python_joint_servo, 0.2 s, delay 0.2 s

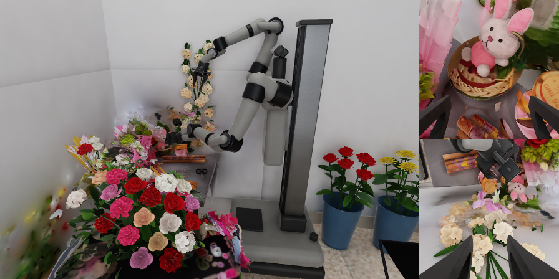R joints -24 162 38 -142 90 14 -49, 394 -148 427, 29 0 -96, 96 0 29, 34. L joints -21 9 -47 -92 14 34 3, 545 -120 109, 66 -55 -50, -70 -69 -18, 77. Camera 131 1233 631, 13 -93 -34, -99 -14 0
right.servo_j([-0.414, 2.827, 0.668, -2.472, 1.565, 0.250, -0.856])
right.gripper.move(0.034)
left.servo_j([-0.366, 0.165, -0.812, -1.605, 0.241, 0.588, 0.044])
left.gripper.move(0.077)

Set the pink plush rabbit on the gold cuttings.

right.gripper.move(0.035)
left.servo_j([-0.343, 0.058, -0.765, -1.532, 0.149, 0.579, 0.011])
left.gripper.move(0.078)
